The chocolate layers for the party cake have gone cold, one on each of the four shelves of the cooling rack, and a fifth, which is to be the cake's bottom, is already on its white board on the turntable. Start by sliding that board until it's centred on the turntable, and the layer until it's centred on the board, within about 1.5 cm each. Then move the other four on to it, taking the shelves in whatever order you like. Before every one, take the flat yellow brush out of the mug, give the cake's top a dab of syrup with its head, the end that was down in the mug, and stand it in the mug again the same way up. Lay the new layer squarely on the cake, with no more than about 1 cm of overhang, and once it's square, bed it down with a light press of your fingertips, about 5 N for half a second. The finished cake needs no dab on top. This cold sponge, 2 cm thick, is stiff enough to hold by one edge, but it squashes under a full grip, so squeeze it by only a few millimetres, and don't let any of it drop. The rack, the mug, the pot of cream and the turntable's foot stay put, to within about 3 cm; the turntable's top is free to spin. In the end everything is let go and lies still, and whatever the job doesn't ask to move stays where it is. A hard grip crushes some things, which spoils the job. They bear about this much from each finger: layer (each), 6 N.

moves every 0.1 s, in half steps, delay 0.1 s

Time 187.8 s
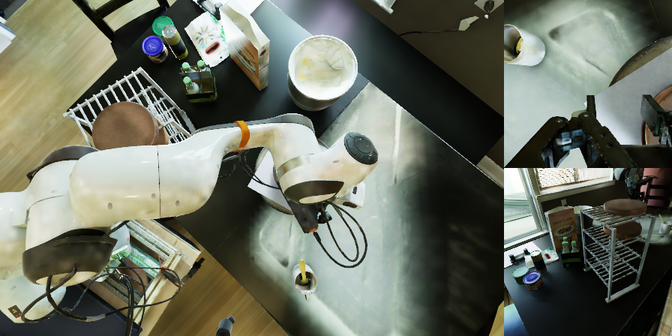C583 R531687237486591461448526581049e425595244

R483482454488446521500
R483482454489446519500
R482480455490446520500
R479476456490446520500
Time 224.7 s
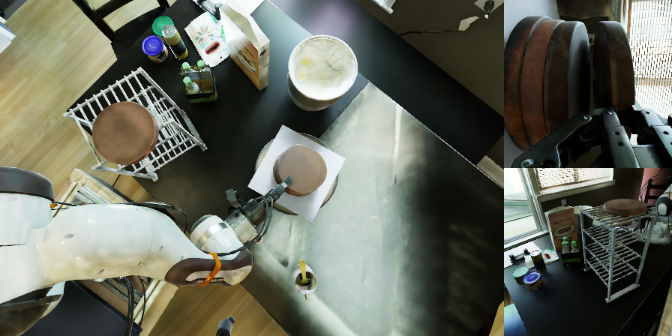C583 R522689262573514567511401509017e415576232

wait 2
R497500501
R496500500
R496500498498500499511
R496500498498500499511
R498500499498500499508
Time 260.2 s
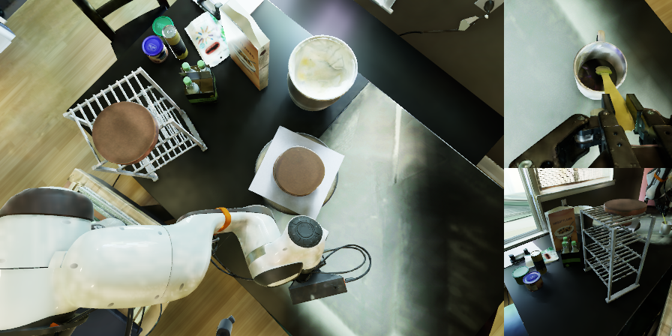C583 R533701189513586450403500475020e424583226

R512500499
R505500498
hold
hold
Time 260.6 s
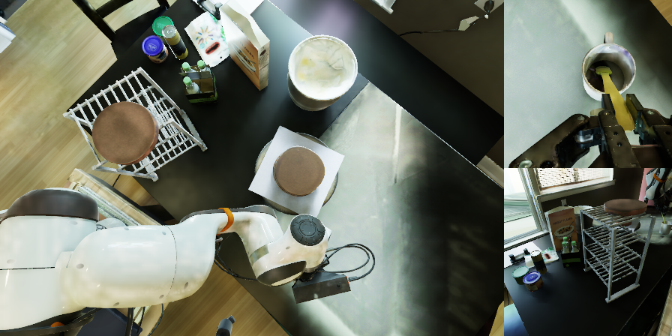C583 R535701189514585450403500474020e425584225

R495498502
R495498502
R495498502
R496498500
R496498500
R496498500
R496498500
R496498500
R496498500
R496498500
R496498500
R496498500
R496498500
R496498500
R496498500499500502530
R496498500499500502530
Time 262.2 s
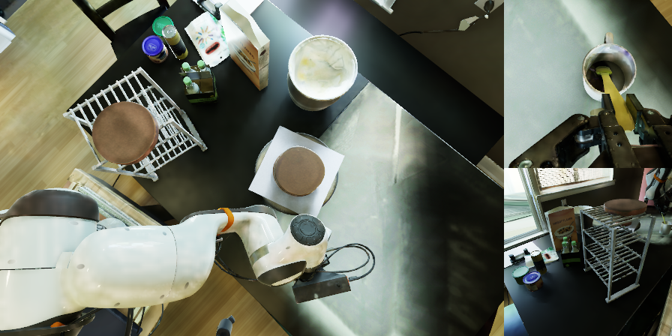C583 R535701189514585450403500474020e425584225

R496498500499500502530
R497498501499500502521
R497498501499500502512
hold
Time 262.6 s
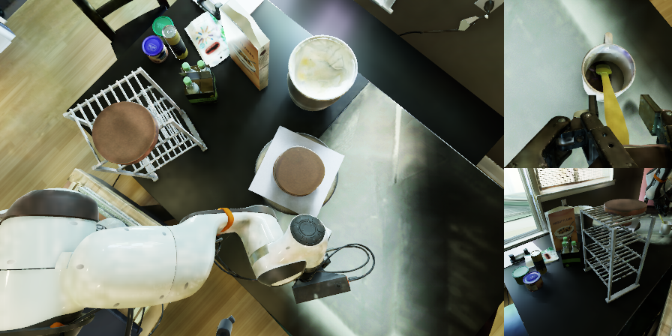C583 R534701189513585450403500474050e425584225

hold
hold
hold
hold
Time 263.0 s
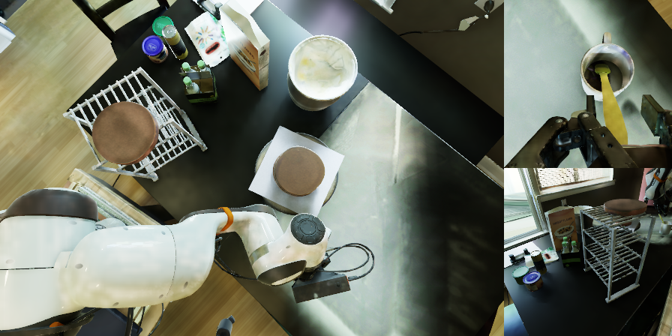C583 R534701189513585449403499474050e424583226

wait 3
R493460523
R488420548
R472390571502504501500
R455374587504508502500
R421396593510520503500
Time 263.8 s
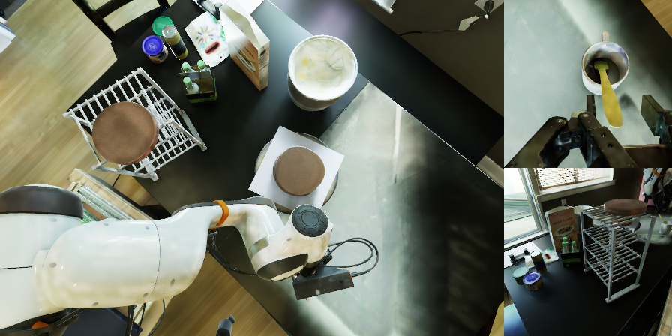C583 R533689196512585448403498475050e419579227

R393426595515534505500
R372458593519544507500
R364476592521548508500
R362482591522550506500
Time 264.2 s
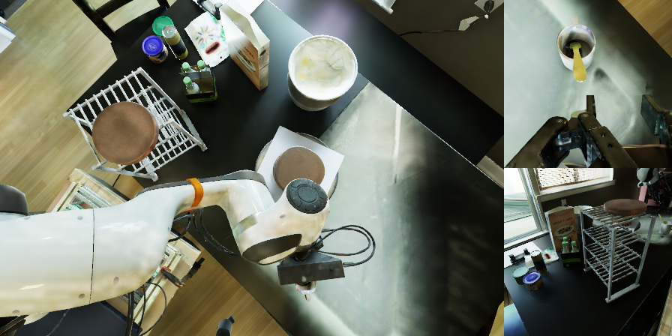C583 R517678210500588452400495492050e409570227

R362482591522552506500
R364478592522554506500
R364476592522554506500
R366474592522554506500
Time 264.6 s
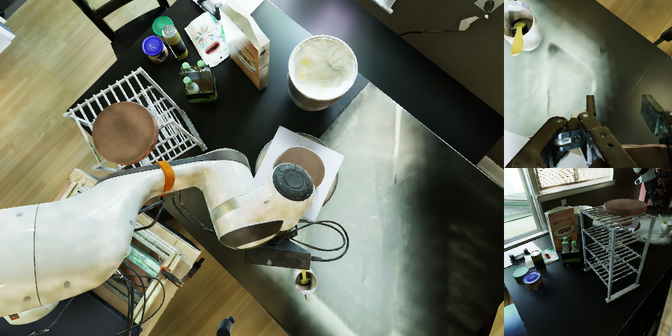C583 R497675223485591462402490516050e400565225

R366474592522554506500
R367474591522554506500
R368474591522554506500
R371474591522552509500
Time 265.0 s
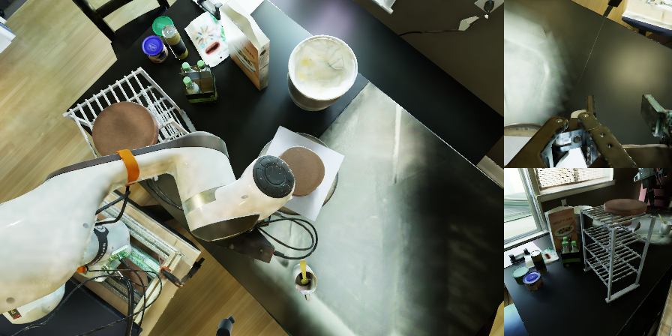C583 R478671236472593476409483539050e391560222

R374474590524552510500
R382474587527552513500
R388474583529550514500
R400476578530548517500
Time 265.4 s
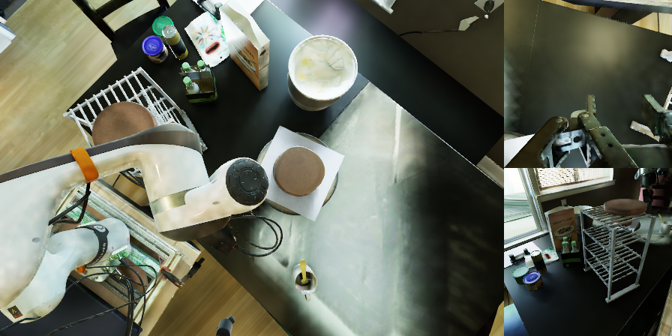C583 R459667249462592495422471556050e382556217

R408476575531546518500
R421478570534542521500
R431480564536540522500
R447482554540536524500
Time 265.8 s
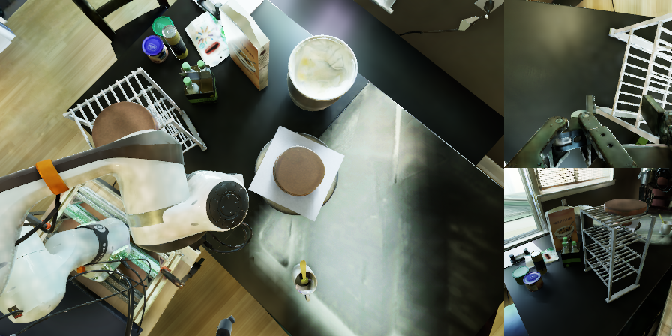C583 R445665260453586518437453562050e375555212

R459484547541534525500
R475486537543528526500
R489490532546524525500
R498490526547522523500
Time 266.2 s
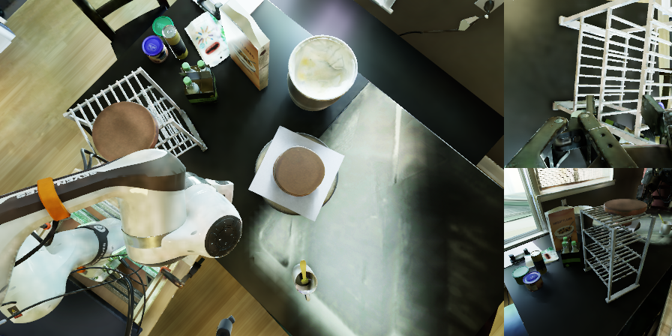C583 R438662267445573541454433558050e374555210

R508494524549520524500
R512496521549518524500
R514498518548518526500
R513498515546520525500
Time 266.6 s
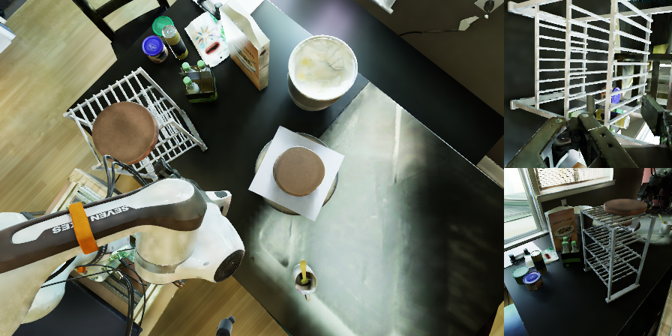C583 R435659270441553561468416543050e378555210

R512494512544522524500
R507486508545526522500
R501478503543528521500
R496470494538530518500
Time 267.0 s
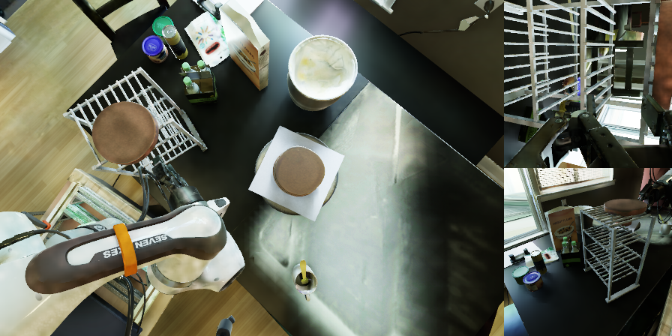C583 R432656272442530575482405524050e383556211

R491464487532532516500
R492462485525532512500
R490458484522530511500
R491458487517528506500
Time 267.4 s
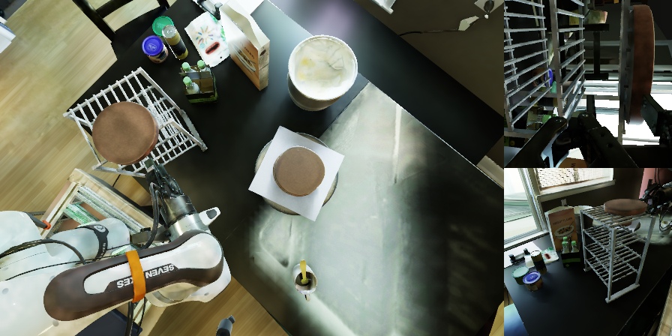C583 R428652271449514585493401512050e381556209

R493460488515526505500
R498466490512522503500
R501470489509520504500
R509480491507518504500
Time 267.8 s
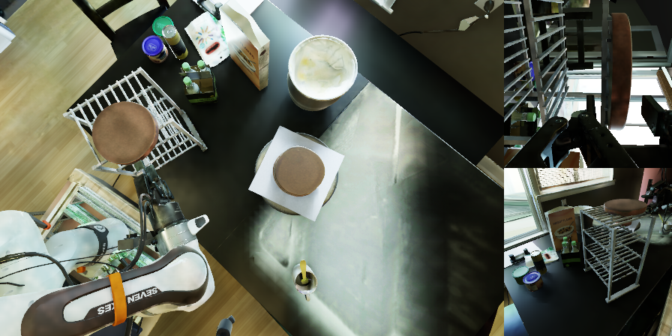C583 R424648269455507589496400506050e376555205

R516486494503514504500
R521492494501512503500
R522494495499510502500
R524496496499510502500
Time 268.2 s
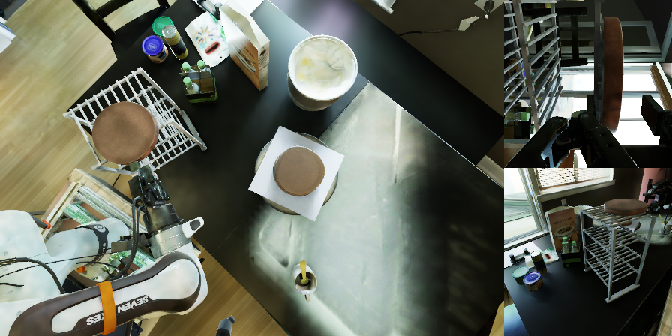C583 R423646269456505590497400504050e373555204

R524496496499510502500
R522498495499508502500
R515500496497506501500
R510502498
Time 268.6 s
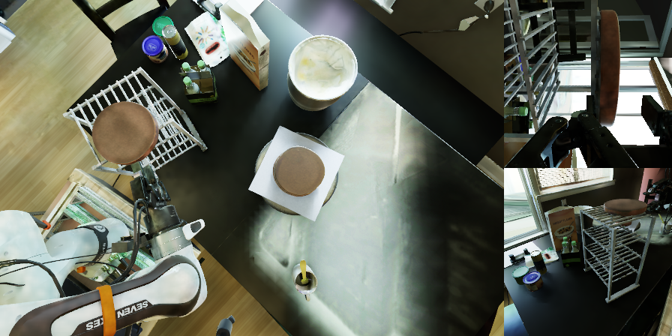C583 R425646269460504591498400503050e373555203

R506504501
R504504502
hold
hold
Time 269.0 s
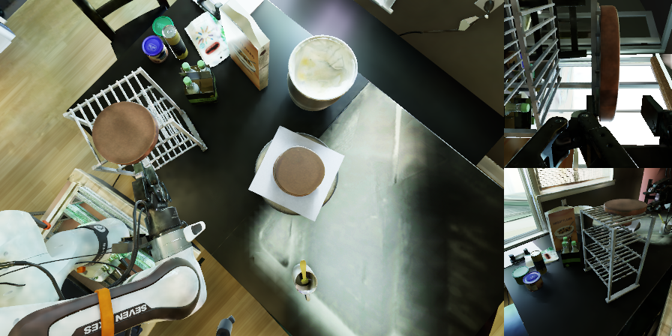C583 R426646268461505592498400504050e373555203

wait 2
R487502518504490502500
R474504534507482504500
R465506550507476504500
R461508557507472504500
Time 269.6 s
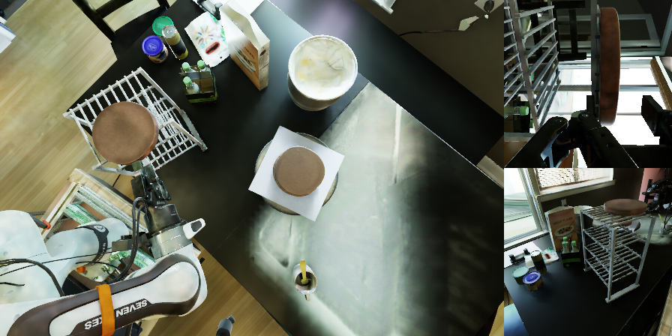C583 R424646271457504590498400504050e374555204

R467512553505478503500
R474512543506484501500
R485510526504490500467
R494508513504494500467
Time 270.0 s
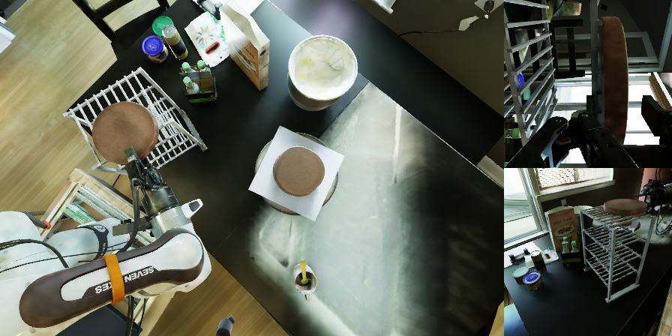C583 R419646279449503586500400503047e376555207

R500506504505496498470
R502506501505496498480
R502506501505496498489
R502506501505496498500
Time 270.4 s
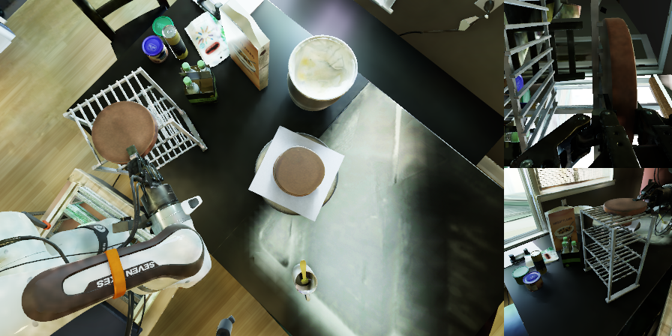C583 R419647279449503586500400503017e377555208

R502504501
hold
hold
hold
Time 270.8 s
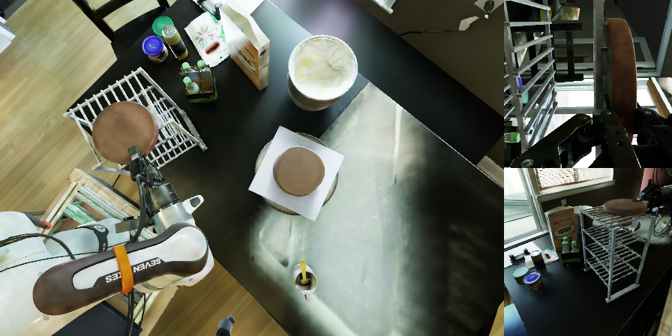C583 R419647279447502585499400501017e379556209

hold
hold
hold
R502476496505502503500
R504456491508504506500
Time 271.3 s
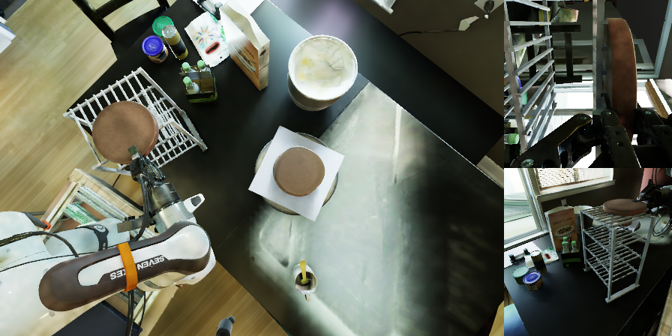C583 R419647279447501585499400500017e380556209

R519442478510518507500
R535438466510532507500
R546440456506546505500
R549444450505554504500
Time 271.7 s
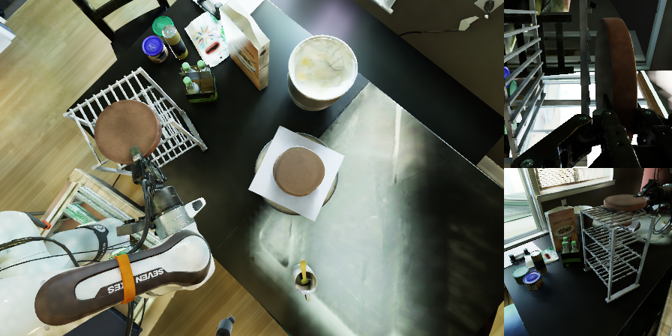C583 R425642277456496590500400495017e376555207

R555456456500560504500
R561464463500560504500
R569474473499558506500
R576484481499556506500
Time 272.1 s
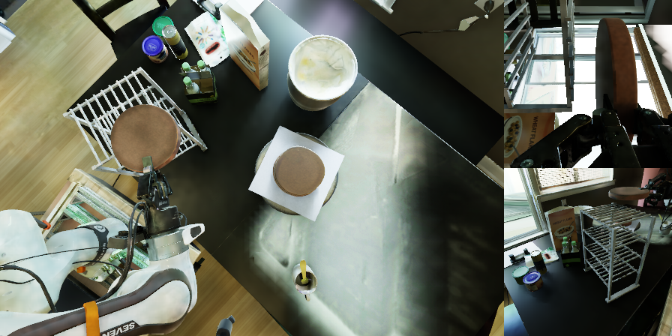C583 R436638271483495598498400495017e366555201

R559490489499542506500
R562496492499540506500
R570502494497540505500
R566504497497536505500
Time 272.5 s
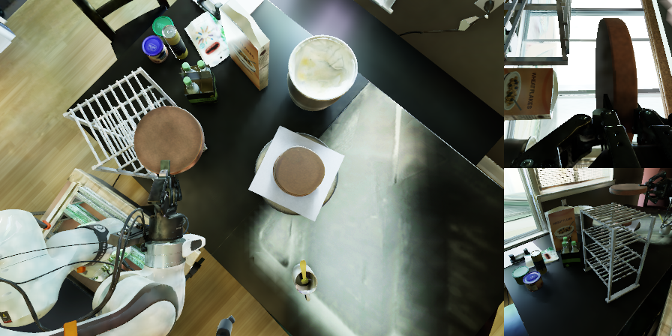C583 R449637269505495600498400495017e361555199

R568510498497536505500
R572516499498536504500
R572522499496536503500
R572534498496534503500
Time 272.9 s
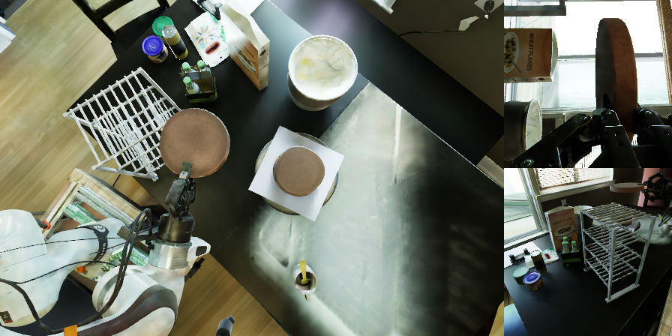C583 R461638268524495597498400496017e362555199

R578544496494534504500
R582552496494534504500
R564546496494524504500
R566550497494522504500
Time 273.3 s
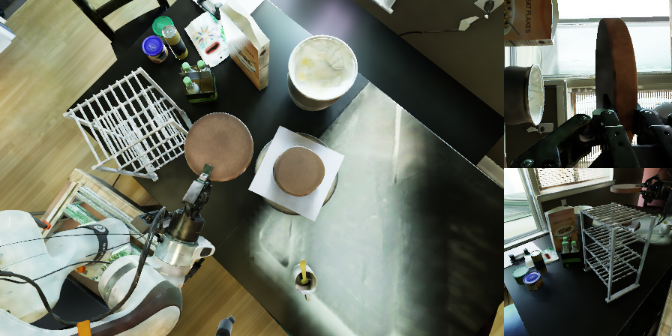C583 R472642267540496592498400496017e367555202

R573554496492524503500
R583562494492528503500
R565554499491520505500
R565560499493518505500
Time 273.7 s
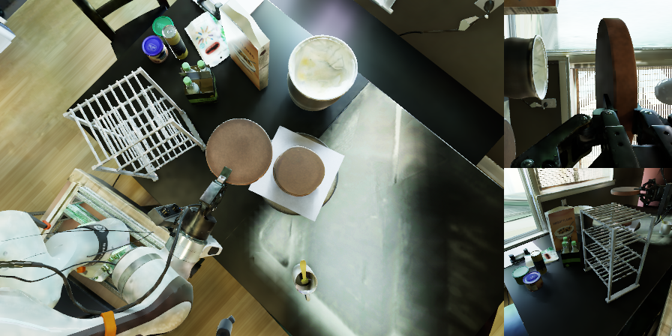C583 R482648266551497586498400497017e375555206

R570564494493520505500
R580568492493524505500
R563560495494518504500
R563562498494516504500
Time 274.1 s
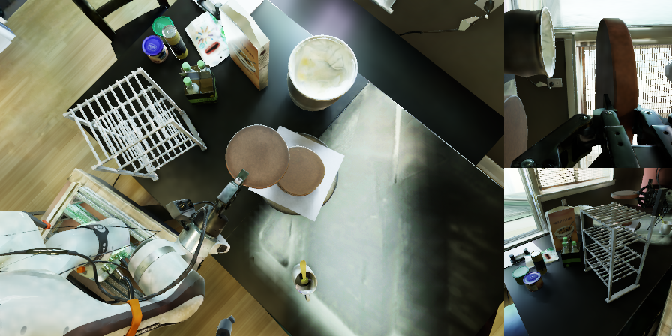C583 R492655264560499580500400499017e385557212

R567564495494518504500
R575566492496520503500
R560554496496516503500
R560560496496516503500
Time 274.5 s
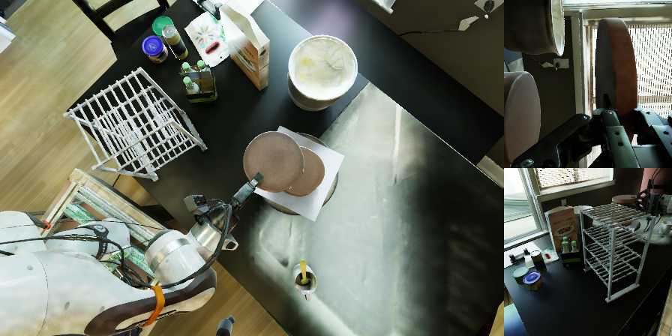C583 R502663263568501573501400500017e394561218

R565562494495516502500
R571564492495518502500
R551550496495512502500
R546550498493510505500
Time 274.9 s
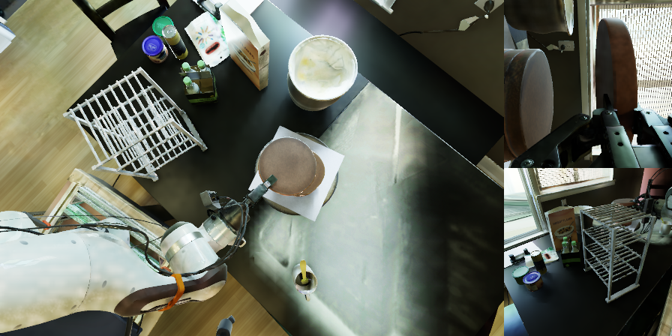C583 R511671262574503567502400502017e402565223

R540546500493506505500
R539544497492506507500
R533540496492506507500
R528538498493504510500
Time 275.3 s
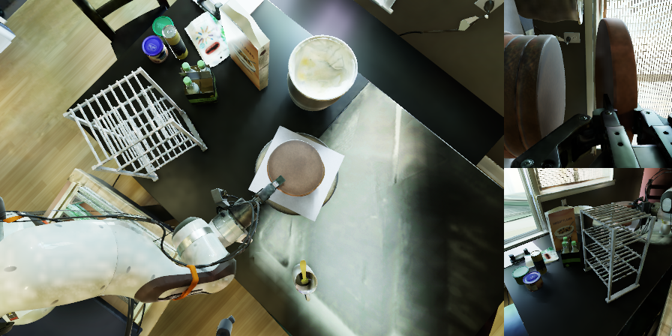C583 R516676262576505565503400504017e407569227

R522534500493502510500
R519530498493502510500
R517526497495502511500
R514524498495502511500
